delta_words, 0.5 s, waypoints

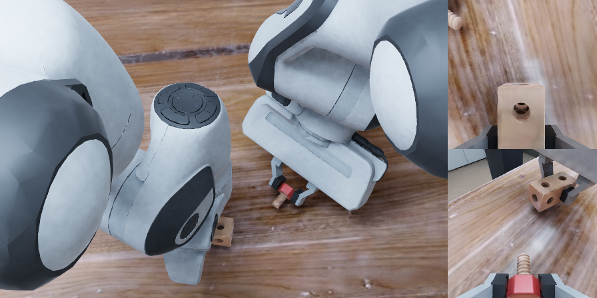R 91 860 507, -38 83 -41, -74 -1 67, 24. L -31 862 447, 2 100 2, -16 2 -99, 29. Camera 893, 0 83 56, 100 0 0

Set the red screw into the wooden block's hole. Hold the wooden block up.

R left 38 up 113 away 15 tipaway 9 cw 25 tipright 22 close 24 L left 10 up 51 away 44 tipnear 2 ccw 8 tipright 27 close 29
